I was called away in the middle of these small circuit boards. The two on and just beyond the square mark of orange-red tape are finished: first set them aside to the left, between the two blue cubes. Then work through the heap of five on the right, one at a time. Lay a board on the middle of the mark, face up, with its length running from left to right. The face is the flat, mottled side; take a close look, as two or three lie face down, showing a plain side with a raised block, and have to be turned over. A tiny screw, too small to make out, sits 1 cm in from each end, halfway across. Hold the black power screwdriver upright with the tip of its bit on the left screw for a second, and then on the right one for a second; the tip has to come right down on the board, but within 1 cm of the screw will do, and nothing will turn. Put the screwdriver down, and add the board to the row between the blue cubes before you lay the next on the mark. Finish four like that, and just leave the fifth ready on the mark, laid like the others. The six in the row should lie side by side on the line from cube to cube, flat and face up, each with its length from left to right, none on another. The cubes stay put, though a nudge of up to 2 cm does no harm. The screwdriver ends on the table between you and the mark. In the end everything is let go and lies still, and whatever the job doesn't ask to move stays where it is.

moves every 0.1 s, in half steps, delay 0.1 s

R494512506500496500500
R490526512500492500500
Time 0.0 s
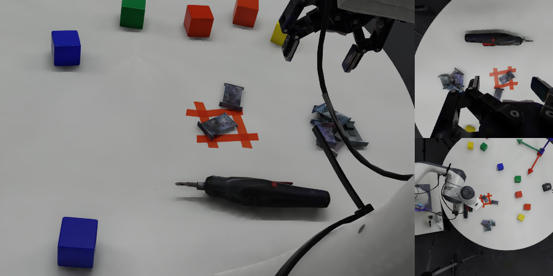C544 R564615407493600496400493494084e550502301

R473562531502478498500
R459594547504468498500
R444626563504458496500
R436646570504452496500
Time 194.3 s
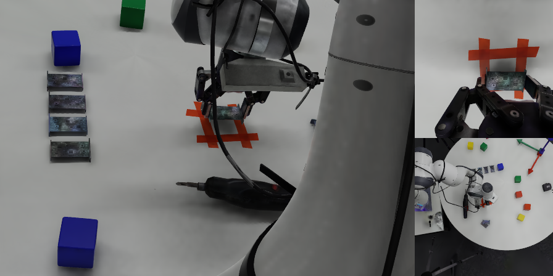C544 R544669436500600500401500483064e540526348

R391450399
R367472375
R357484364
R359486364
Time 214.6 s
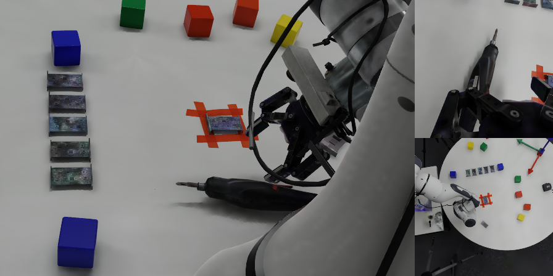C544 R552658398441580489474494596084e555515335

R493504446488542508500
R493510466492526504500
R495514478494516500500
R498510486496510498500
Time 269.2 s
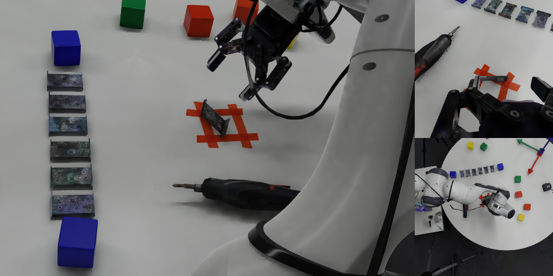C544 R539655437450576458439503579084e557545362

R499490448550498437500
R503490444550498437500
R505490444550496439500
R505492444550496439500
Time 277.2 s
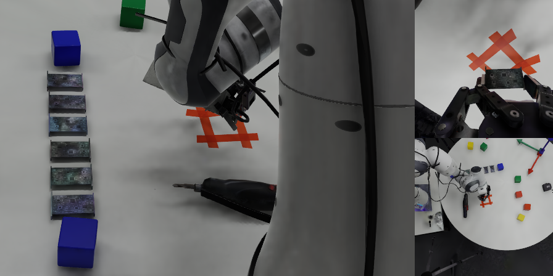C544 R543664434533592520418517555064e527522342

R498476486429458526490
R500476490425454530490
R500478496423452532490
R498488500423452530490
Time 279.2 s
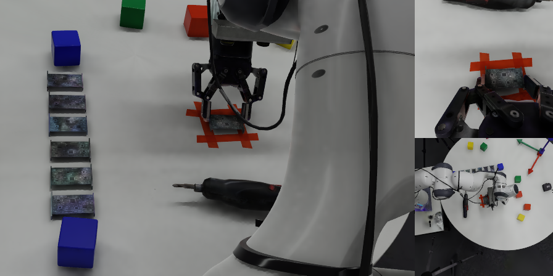C544 R545672432508578438401499486064e544561369

R500482498
R502490498
R502496498
R502498498
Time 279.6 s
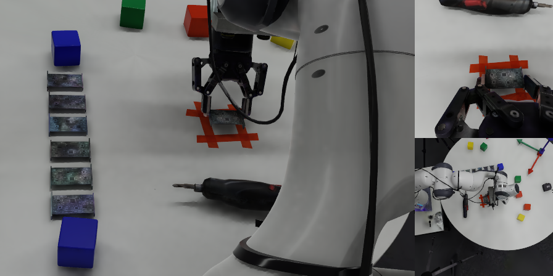C544 R545669432508577437401499486064e544561369

hold
hold
hold
hold
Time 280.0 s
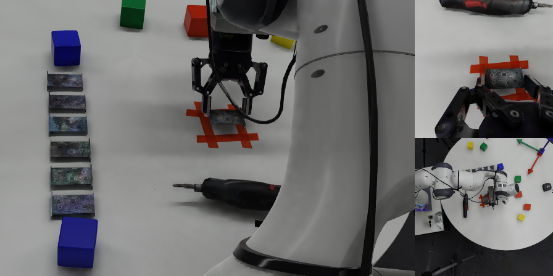C544 R545669432509577437401500486064e544561369

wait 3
R502502498
R502504500
R502508500
R502514502
R502518504
R500522506
R500520508
R500518510
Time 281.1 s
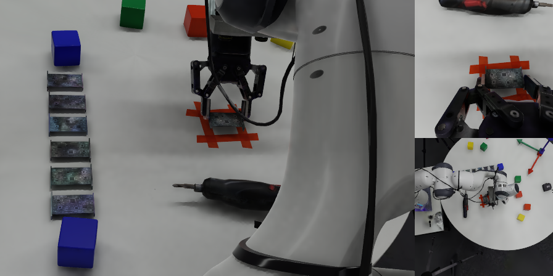C544 R545671431509576436401500486064e543562370

R500514512
R500510512
R500508512502500500521
R500508510502500500521
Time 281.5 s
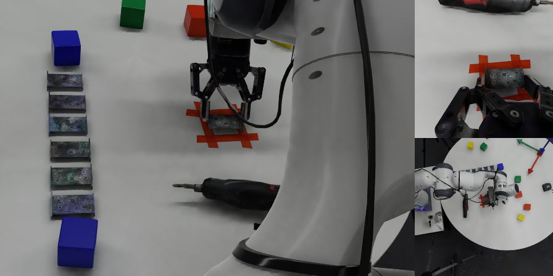C544 R545671432509576436401500486064e543563370

R500508510502500500521
R500506508500500500515
R500506506500500500507
R500504502
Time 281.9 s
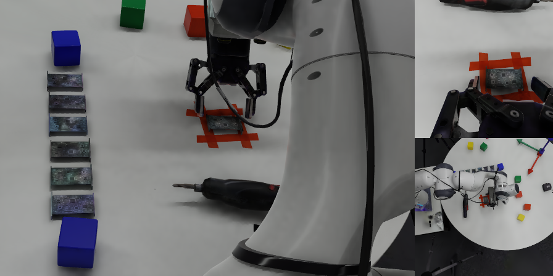C544 R545672433509577437401500486085e543564370

hold
hold
R502496498
R502496498
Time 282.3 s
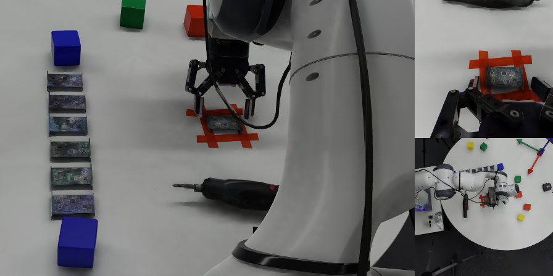C544 R545673433509577437401500486085e543565370

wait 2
R498484498
R498470498
R500436496504500500500
R500406494508498502500
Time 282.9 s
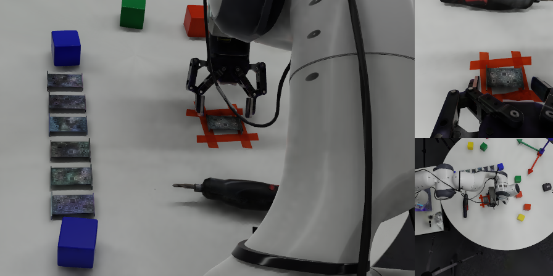C544 R545671433509577436401501486085e543564370

R503390480522498505500
R503406470522498505500
R505408450534498507500
R506408432548496511500
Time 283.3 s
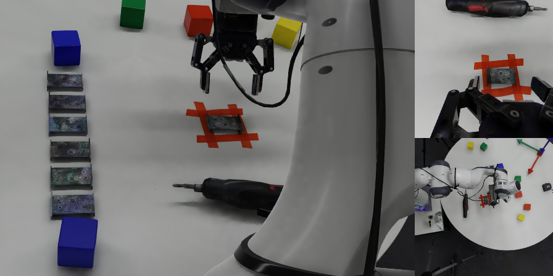C544 R545659436509582444401502486085e543551365

R506424426544496511500
R507410402552496513500
R504434404542496513500
R505426400550494513500
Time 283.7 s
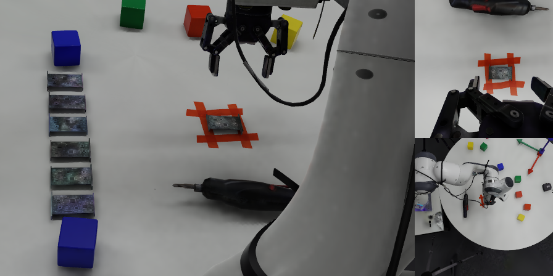C544 R547647434507593465401502485085e545529351

R503416402560494516500
R500424410554494513500
R502432412544494511500
R500458426528496507500
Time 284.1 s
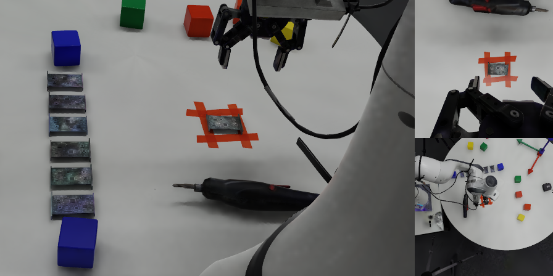C544 R548637428502599490401501484085e546513332

R497480444516496504500
R497496460510496502500
R497504472506496502500
R497506478506496502500
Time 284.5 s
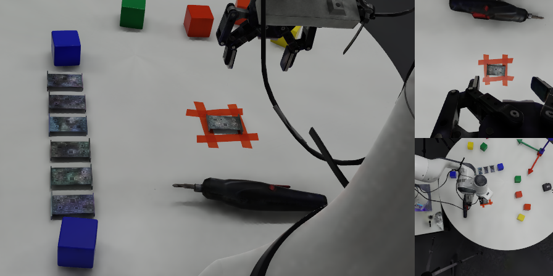C544 R548632422501600497401501484085e546507321

R497504480506496502500
R497500480
R498498484
R498496490
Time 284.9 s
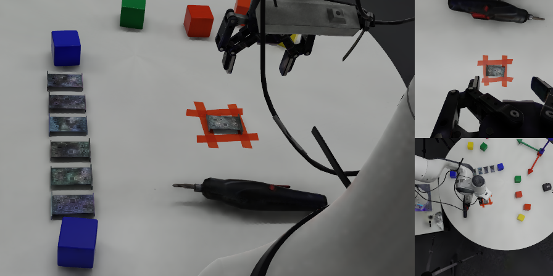C544 R548633421501600499402501483085e546507319

R498498496
hold
hold
R500502504
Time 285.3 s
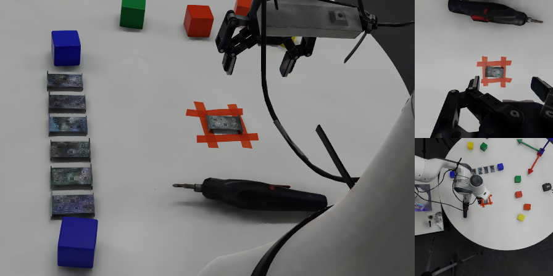C544 R548632419500600500402500482085e546506317

R500502504
R500502504
R500502504
R500502504
R500502504
R500502504
R500502504
R500502504
R500502504
R500502504
R500502504
R500502504
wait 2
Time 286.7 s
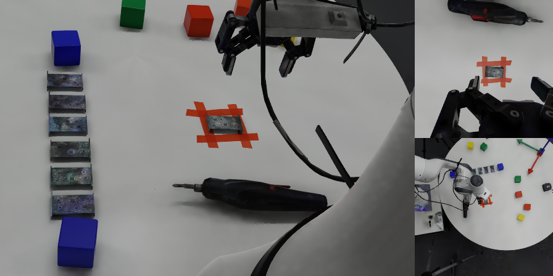C544 R548633420500600500402500482085e546506318

hold
hold
hold
hold
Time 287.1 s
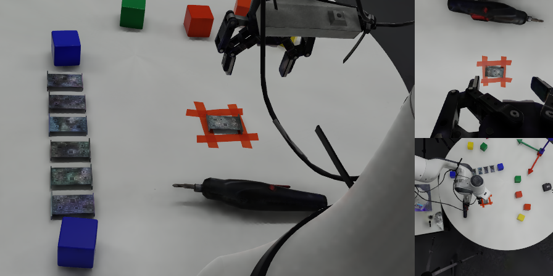C544 R548633420500600500402500482085e546506318

done
